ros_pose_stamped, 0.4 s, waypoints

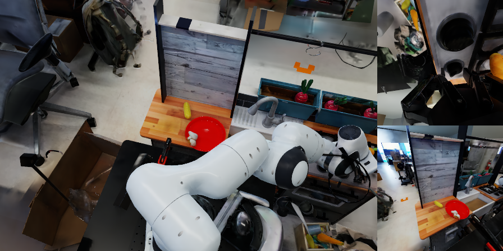R 510 -636 33, 4 -52 -85, 99 -7 9, 46. Camera -185 -96 1265, 50 15 -85, 29 -96 0
pose: {position: {x: 0.5099, y: -0.6362, z: 0.0327}, orientation: {x: 0.714, y: 0.645, z: -0.167, w: 0.216}}
gripper: {position: 0.0458}

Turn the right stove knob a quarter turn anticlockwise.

pose: {position: {x: 0.5115, y: -0.6350, z: 0.0327}, orientation: {x: 0.711, y: 0.648, z: -0.168, w: 0.215}}
gripper: {position: 0.0455}
